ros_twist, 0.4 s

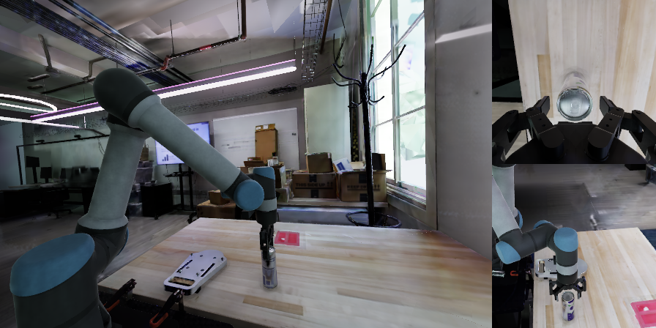R 385 -371 128, 0 0 -100, 100 0 0, 77. Camera -211 -498 473, 95 31 -4, 30 -95 -6

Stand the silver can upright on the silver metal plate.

twist: {linear: {x: 0.002, y: 0.001, z: -0.006}, angular: {x: 0.00, y: 0.00, z: 0.00}}
gripper: {position: 0.034}
